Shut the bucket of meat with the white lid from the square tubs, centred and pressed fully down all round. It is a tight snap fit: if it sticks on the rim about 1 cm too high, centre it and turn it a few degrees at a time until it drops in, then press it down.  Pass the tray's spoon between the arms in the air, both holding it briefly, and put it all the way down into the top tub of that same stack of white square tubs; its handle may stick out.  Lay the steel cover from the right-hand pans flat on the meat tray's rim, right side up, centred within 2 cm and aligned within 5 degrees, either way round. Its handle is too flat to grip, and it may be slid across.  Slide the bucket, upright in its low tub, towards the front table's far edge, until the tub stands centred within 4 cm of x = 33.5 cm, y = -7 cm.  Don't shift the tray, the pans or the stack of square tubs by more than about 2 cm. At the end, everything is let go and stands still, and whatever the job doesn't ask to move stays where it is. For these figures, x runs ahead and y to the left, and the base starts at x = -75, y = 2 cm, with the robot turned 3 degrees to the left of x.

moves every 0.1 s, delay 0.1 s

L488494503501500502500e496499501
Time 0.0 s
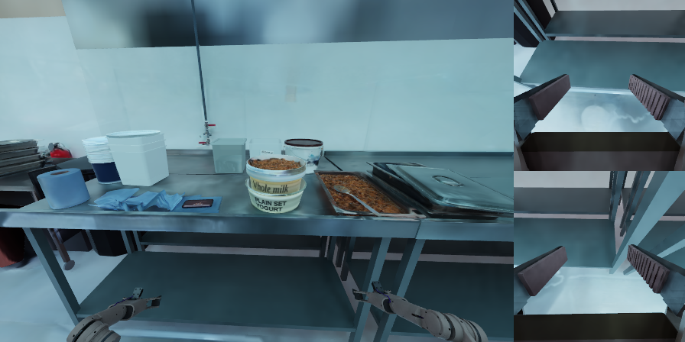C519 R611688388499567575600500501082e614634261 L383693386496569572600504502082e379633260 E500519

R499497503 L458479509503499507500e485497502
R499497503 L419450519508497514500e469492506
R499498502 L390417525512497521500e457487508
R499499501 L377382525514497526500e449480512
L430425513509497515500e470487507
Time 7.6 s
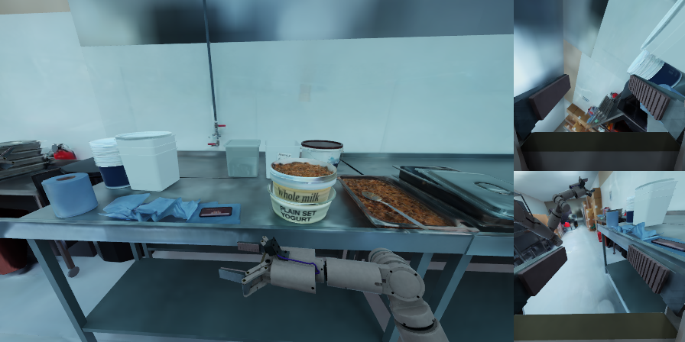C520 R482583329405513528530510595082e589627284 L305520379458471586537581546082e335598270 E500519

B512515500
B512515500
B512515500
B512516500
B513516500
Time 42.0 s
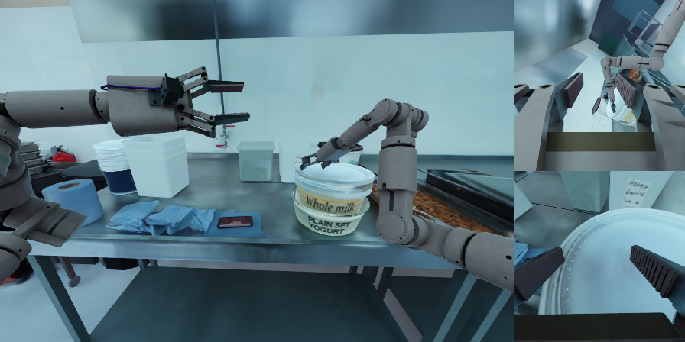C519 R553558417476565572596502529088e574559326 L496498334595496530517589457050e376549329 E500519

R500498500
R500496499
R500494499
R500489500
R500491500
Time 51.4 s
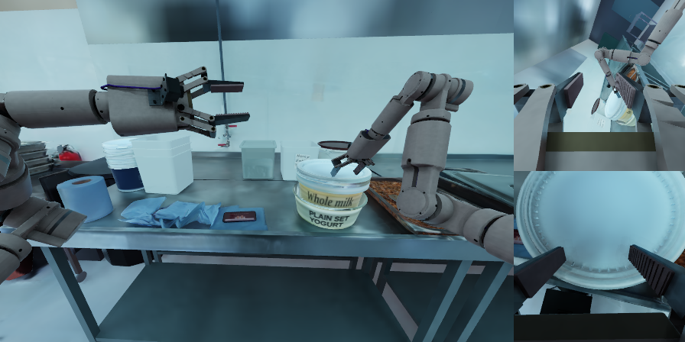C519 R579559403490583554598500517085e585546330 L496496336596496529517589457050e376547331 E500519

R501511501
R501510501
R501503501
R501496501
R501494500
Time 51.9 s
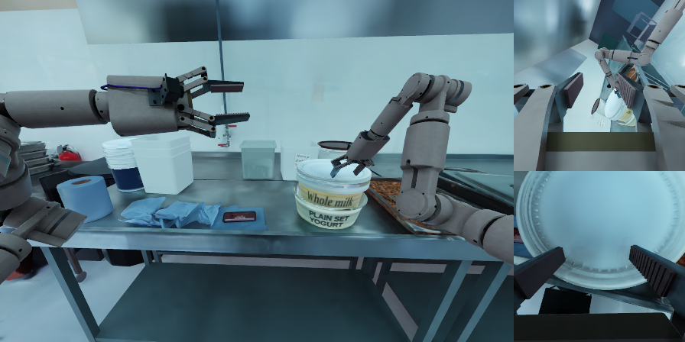C519 R579559403490584553598499519086e585546330 L496496336596496529517589457050e376547331 E500519

R500491500
R500487500
R500489500
R500489500
R500487500
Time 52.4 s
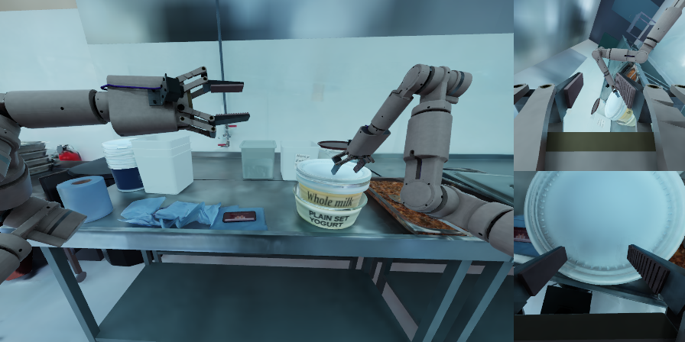C519 R579555402490585551598500518082e585541329 L496496336596496529517589457050e376547331 E500519

R500489500
R500495500
hold
hold
hold
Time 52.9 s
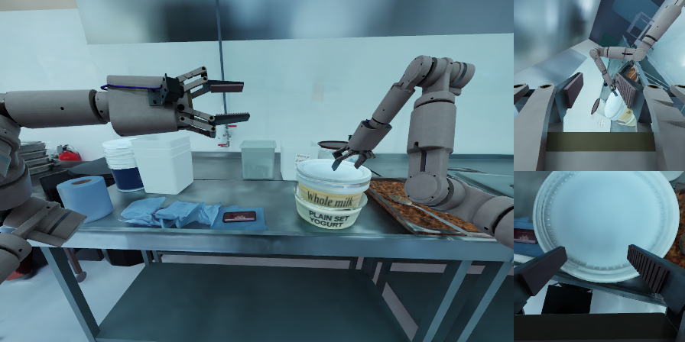C519 R579552402490585551598500519082e586537329 L496496336596496529517589457050e376547331 E500519

R504502503
R509503506
R510503506
R510503506
R510504507
R509503506
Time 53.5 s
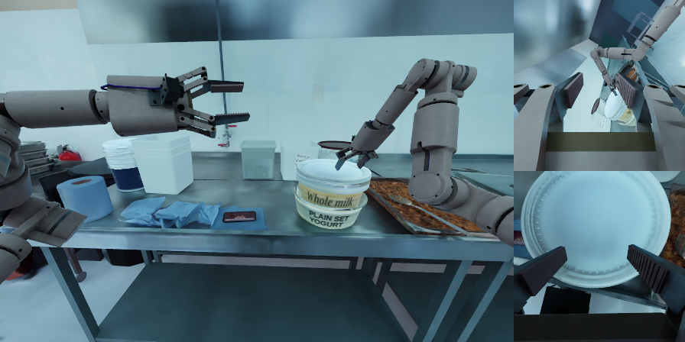C519 R585553406491585552598500518082e589537329 L496496336596496529517589457050e376547331 E500519

R509503506
R510504507
R509503506
R510503506
R510504507
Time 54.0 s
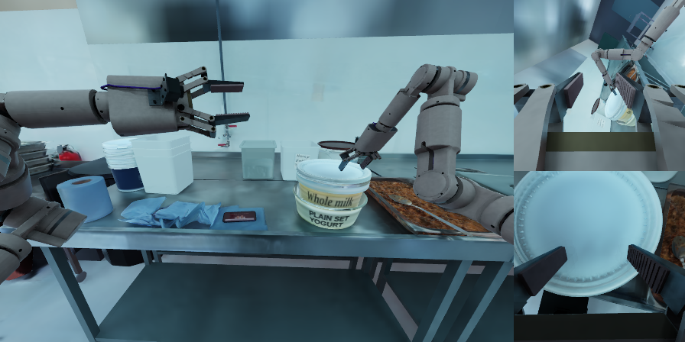C519 R590555409491585552598500518082e592537330 L496496336596496529517589457050e376547331 E500519

R508504506
R505506503
R503509502
R501510501
R500510500
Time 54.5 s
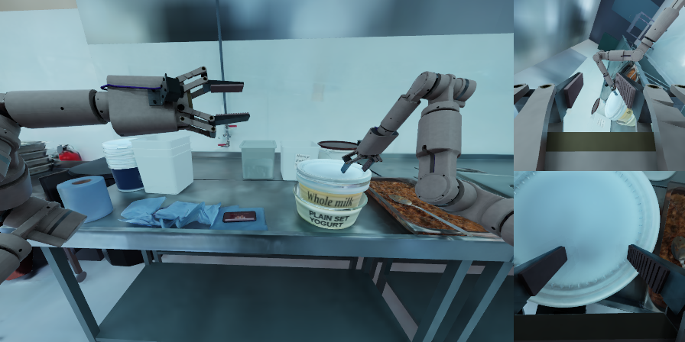C519 R593559411491585552598500517082e593540331 L496496336596496529517589457050e376547331 E500519

R501509500
R500509500
R500511500
R500513500
R501512501
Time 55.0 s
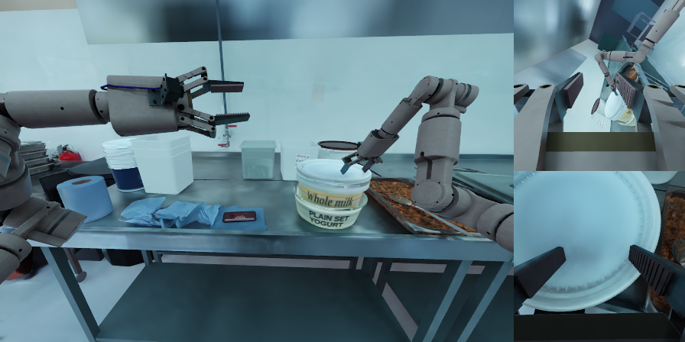C519 R593559412490583554598500518085e593543332 L496496336596496529517589457050e376547331 E500519

R501511501
R500511501
R500511502
R500511502
R500511502
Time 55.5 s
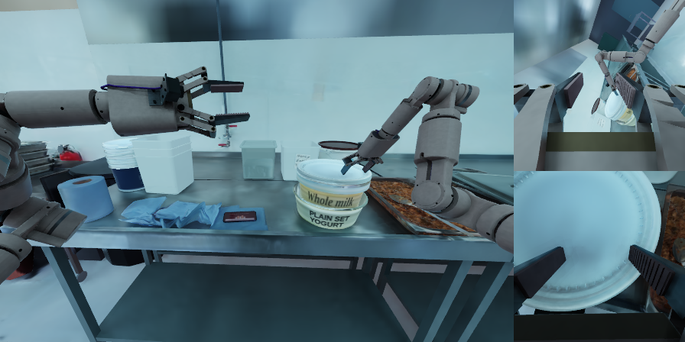C519 R593560411490584554598500518085e593543332 L496496336596496529517589457050e376547331 E500519

R500511502
R499511502
R499510502
R500510502
R499504502
R499498502
hold
R500494500
R500489500
R499492500
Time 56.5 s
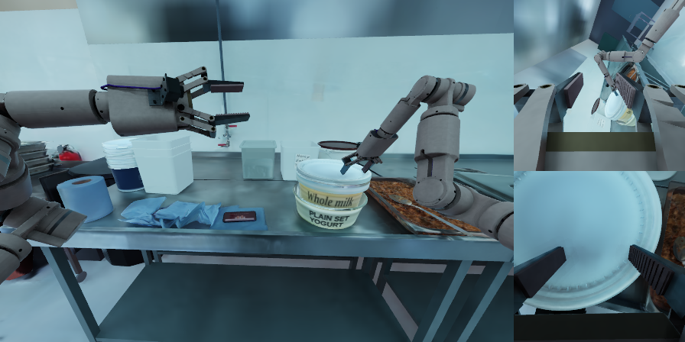C519 R592560411490585552598500518084e593541331 L496496336596496529517589457050e376547331 E500519

R500491500
R500488500
R500491500
R500491500
R500488500
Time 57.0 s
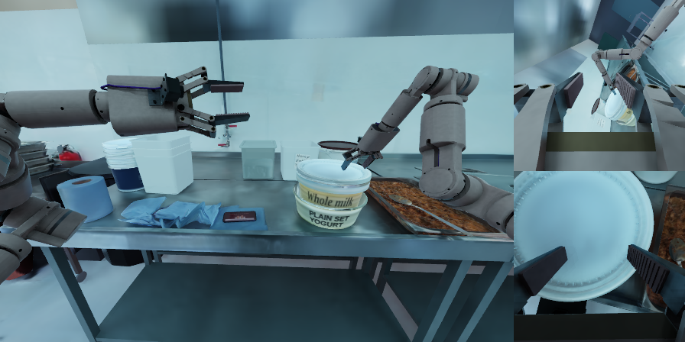C519 R592554411490585551598500518082e594535330 L496496336596496529517589457050e376547331 E500519

R500491499
R500497500
hold
hold
hold
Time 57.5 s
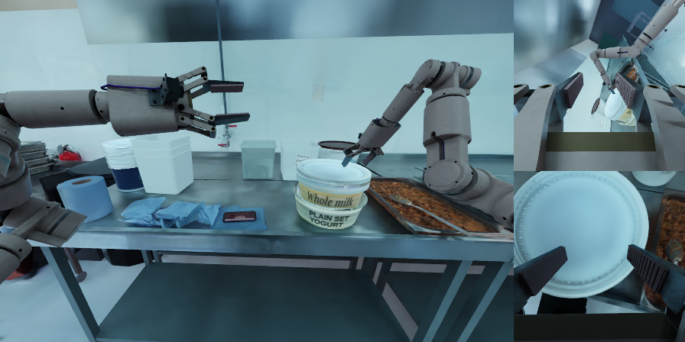C519 R592552411490585552598500518082e594532329 L496496336596496529517589457050e376547331 E500519

hold
R501500499500501499500e499502500
R505500499501505497500e497506501
R510498499503510494500e494511502
R513496498505514491500e492515502
R512492496507517489500e491518502
R508488493511518489500e490521501
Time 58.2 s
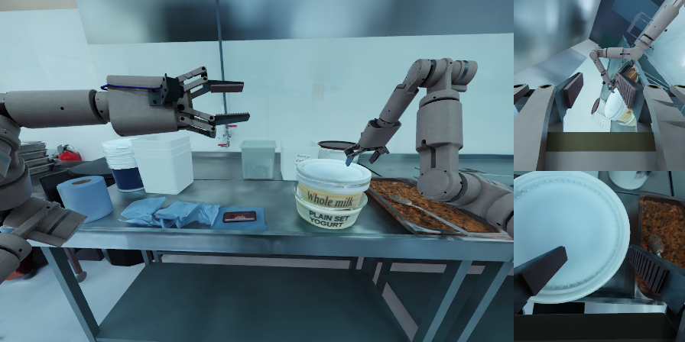C519 R598550410513581558599487496082e591538330 L496496336596496529517589457050e376547331 E500519

R500484490515517489500e489526501
R490483487518516489500e489526500
R480482484521513490500e490526499
R471484481522509492500e490527498
R464487478523504495500e491526497
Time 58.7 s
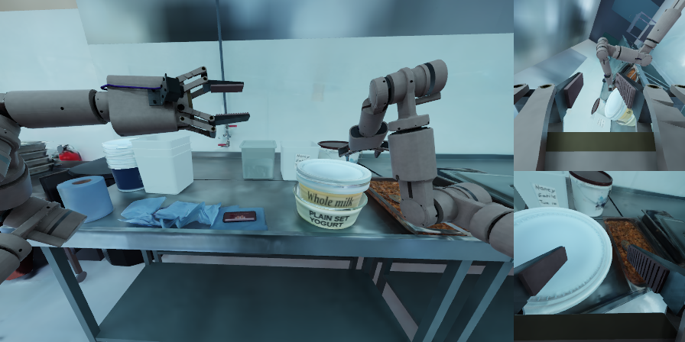C519 R592540402544551573589478461082e586551330 L496496336596496529517589457050e376547331 E500519

R458492475524500497500e494526497
R457498473522497499500e495524496
R459502473519494500500e495521496
R463505474516493502500e496518496
R469507477512493502500e497514496
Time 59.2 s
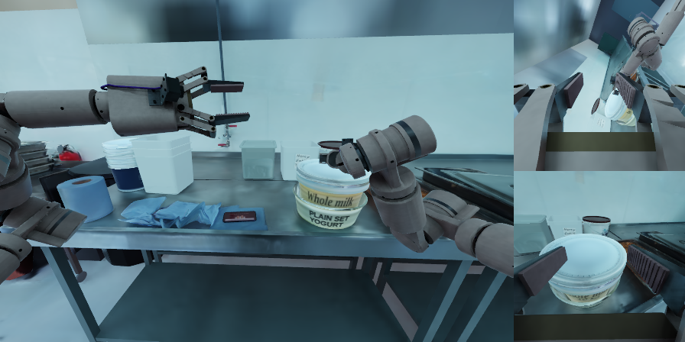C519 R570539388540519590592495460082e583563328 L496496336596496529517589457050e376547331 E500519

R477506482508493502500e498510497
R487504489504496501500e499506499
R495502496e500502499
hold
hold
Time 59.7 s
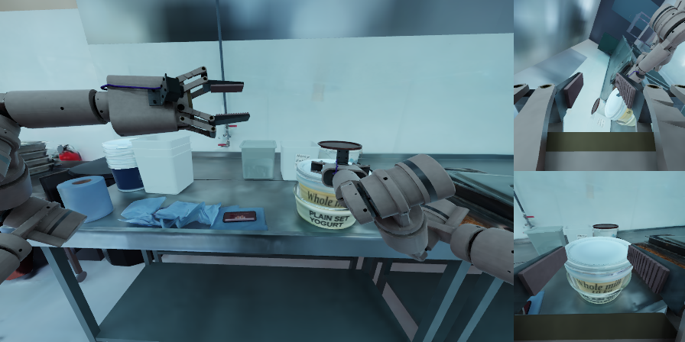C519 R563540383534512593594499466082e583566327 L496496336596496529517589457050e376547331 E500519

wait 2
R499501500e502501500
R495505502501499500500e504501501
R491511504502498500500e507502501
R489517505502498499500e508502502
R488523506501498498500e510501502
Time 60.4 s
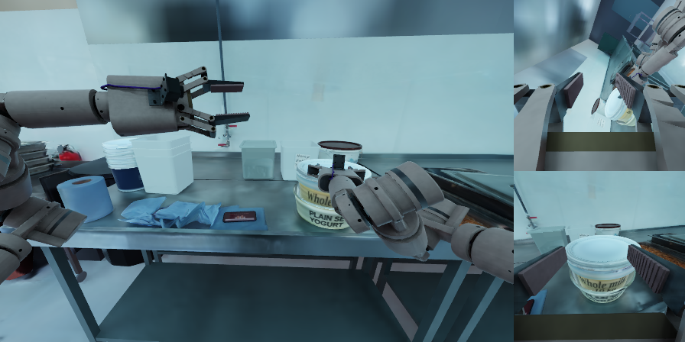C519 R560545385532510594595500468082e585567327 L496496336596496529517589457050e376547331 E500519

R489529508501498498500e511500502
R492534508e513500503
R497538508500499499500e514500503
R502541508e516501503
R508543508499500499500e515500502
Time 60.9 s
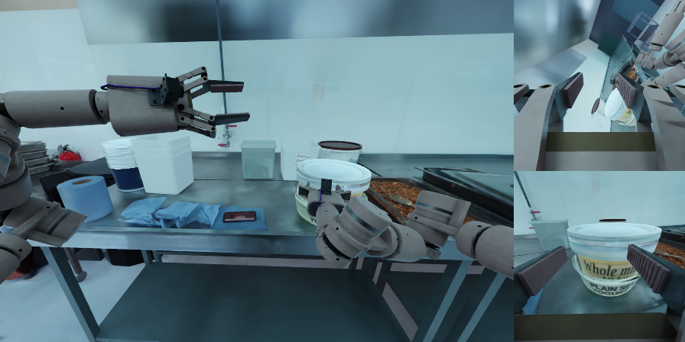C519 R556565389530509595595500470082e591567328 L496496336596496529517589457050e376547331 E500519

R512542508498501499500e514499502
R516539507498502500500e512498502
R518534505499503500500e511498501
R518527504499503500500e509499501
R514520503e507499501
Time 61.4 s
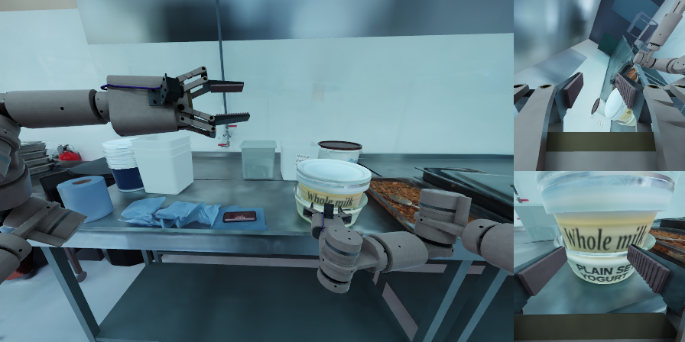C519 R565585392533512594594500467082e597567329 L496496336596496529517589457050e376547331 E500519

R509512501e504499500
R504504500e500500500
hold
hold
hold
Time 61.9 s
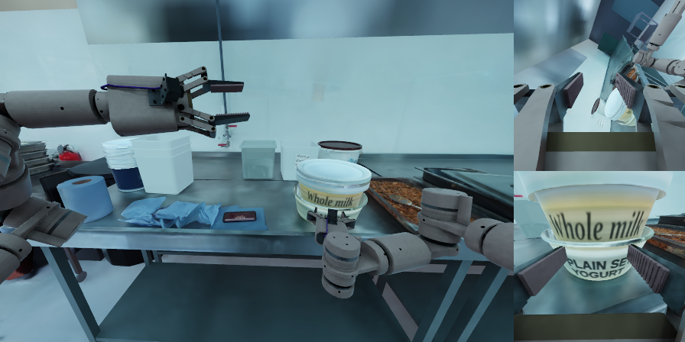C519 R567588392534512593594499466082e600566330 L496496336596496529517589457050e377547332 E500519

hold
B503499500
B508497500
B512495500
B516494500
B518493500
B519493500
B519493500
B519493500
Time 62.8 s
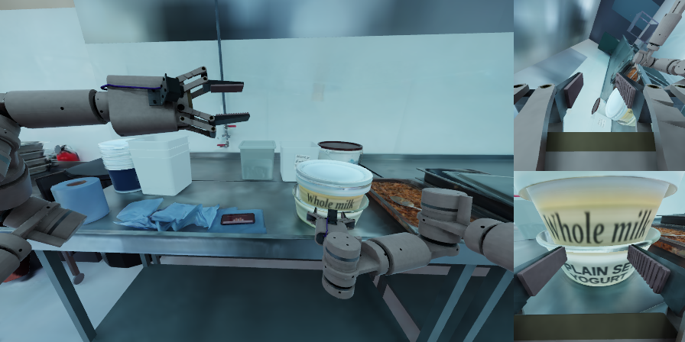C519 R569588390532512594595500468085e602567328 L498496333595496530518589457050e379548327 E500519

B519492500
R501498505 B519492500
R501496509 B519492501
R504496515 B520491502
R505495517503502500500e505498501 B519491502
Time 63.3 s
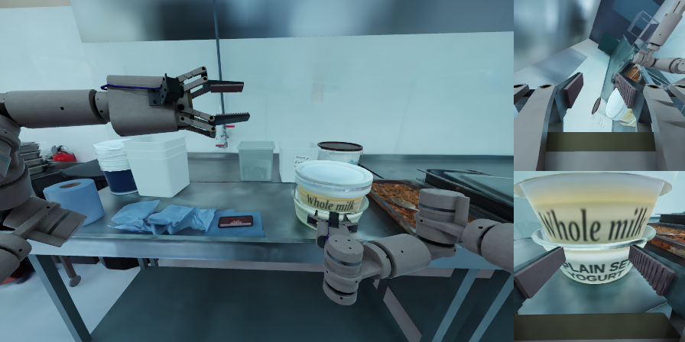C519 R564587388532513594594500467084e596566327 L494495334596496529517589457050e375546329 E500519

R503498504 B519491501
R506493516503502499500e504497501 B519492502
R503497512e503498501 B519492502
R505498505 B519492502
R509491515503502500500e507495502 B519492502
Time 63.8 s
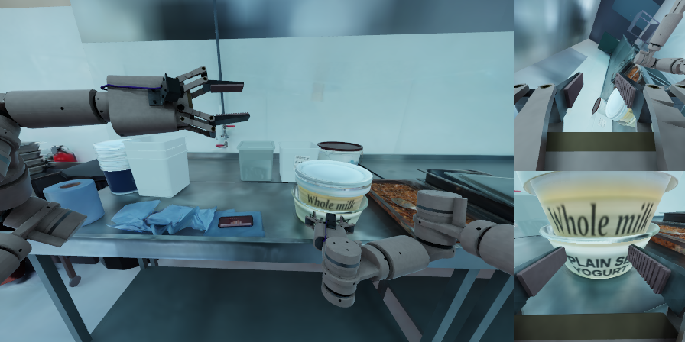C519 R564588389533513593594500466083e596566327 L494495334596496529517589457050e375546329 E500519

R503498502 B519492502
B522490501
R504494505 B519491502
R502499502 B522490502
B521490502
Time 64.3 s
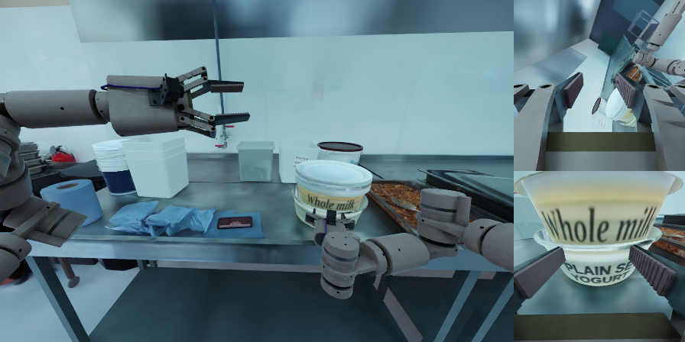C519 R566590391533513594594499467085e599568329 L496498334595496530517589457050e377549329 E500519

B521490501
R503495504 B519492501
R503495504 B519493502
R502498501 B520493504
B521493506
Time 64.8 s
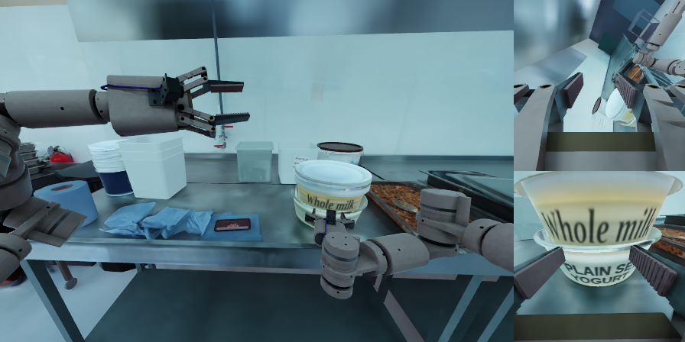C519 R563584393532513594595499468086e597562331 L494491337595496531518589457050e374543329 E500519

R504495504 B521492506
R502498502 B522491505
B521491504
B520491503
B519491501
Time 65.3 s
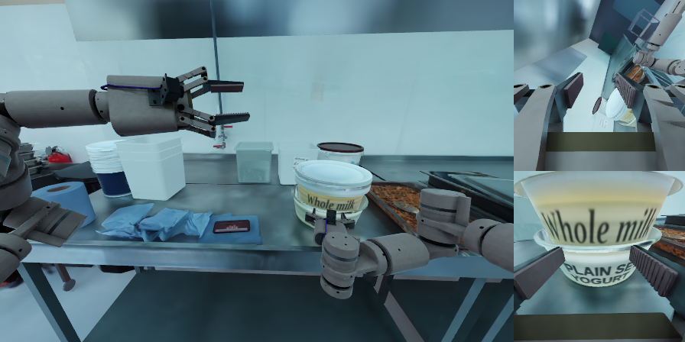C519 R565588392532513594595499468086e599566331 L496496336595496531518589457050e377547329 E500519

R503496504 B520491501
R502499502 B519492502
R506495510e505497501 B519493504
R504498503 B522493504
R509493511503502500500e506496501 B522493502
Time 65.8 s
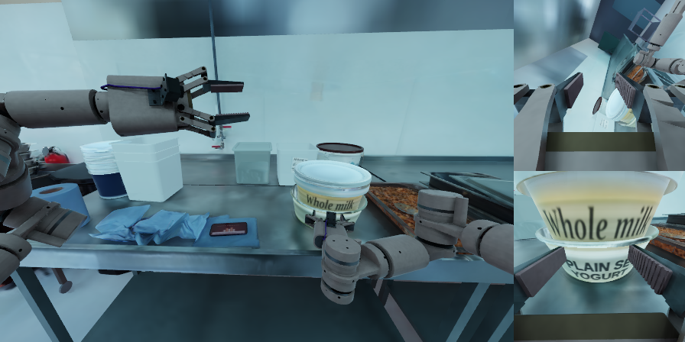C519 R564588389532513594595499467083e597567328 L495496334595496530517589457050e376547329 E500519

R504499502 B521493502
R509491511503502501500e506495501 B521493502
R503498503 B521493503
B521493502
B521493501
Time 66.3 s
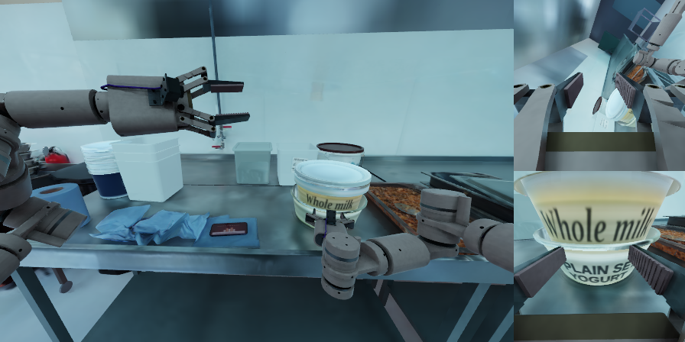C519 R565588390532513594595498468084e598566328 L495496334595496530517589457050e376547329 E500519

B520493501
R503496504 B520492501
R505494508503502502500 B518493501
R507493514504502502500e506497501 B519492502
R511493514503503501500e507496501 B523491502
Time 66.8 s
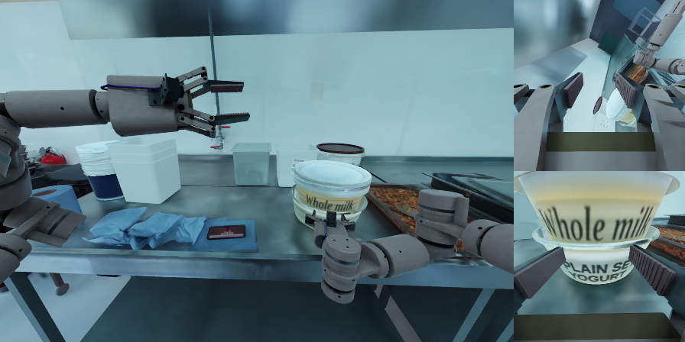C519 R567589388532514594595498468084e601567327 L498496334595496530517589457050e379547328 E500519

R503498504 B523491502
R504493504 B523491504
R501498500 B523491507
B524490506
B522490503
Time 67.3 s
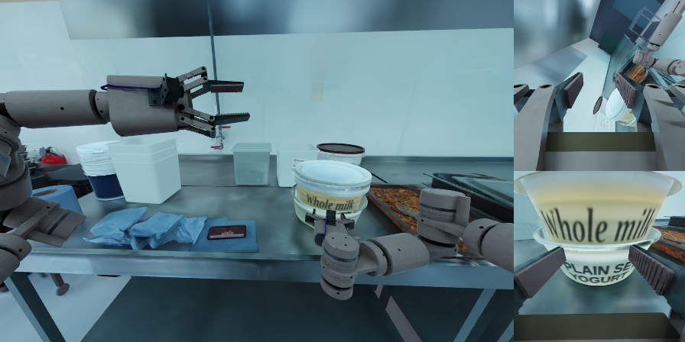C519 R568588391533513594594498467085e601566329 L499496335595496530517589457050e380547329 E500519

B521490502
R504495505 B518491502
R502499504 B519492503
R509493514503502502500e508497501 B521490504
R506494511503501502500e508497501 B522490503
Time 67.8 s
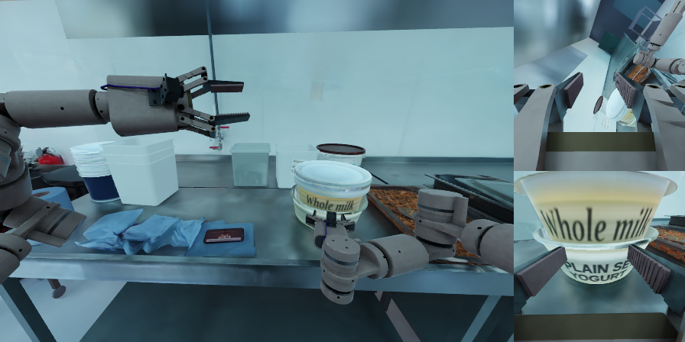C518 R566591387534514593594498466083e598569327 L496498334596496529517589457050e377549331 E500519

R506493511503501502500e508497501 B522490502
R503498503 B521491501
R507492511503501500500e508496501 B521491502
R508491514504501500500e510496502 B521491502
R509489518504501500500e512495502 B521491503
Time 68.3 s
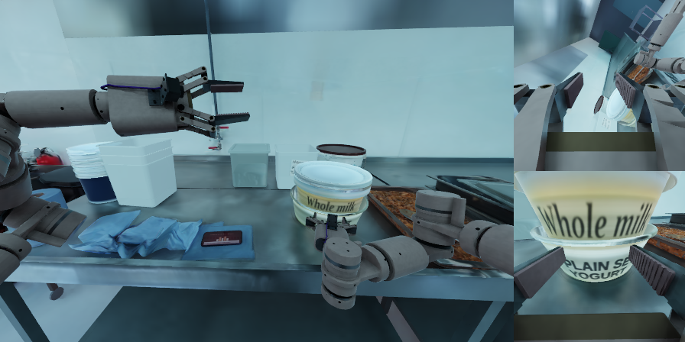C519 R564591388532514594595500468084e595569328 L495497334595496530518589457050e376548327 E500519

R500500500500500500500 B482508500
R500500500500500500500 B478510499
R500505496 B476511500
B476510500
B480509500
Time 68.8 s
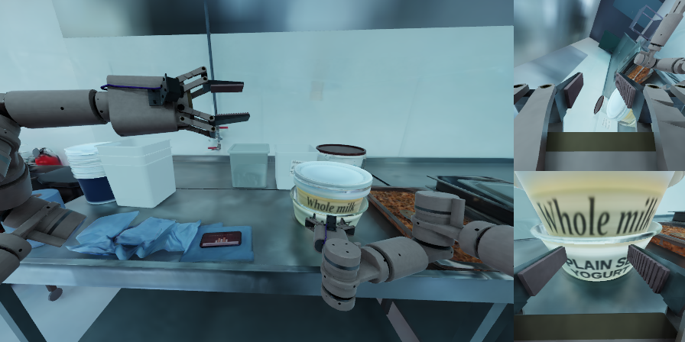C519 R562592383532516593595499468082e595569326 L494497331595496530518589457050e375548326 E500519

B488506500
B494503500
hold
hold
hold
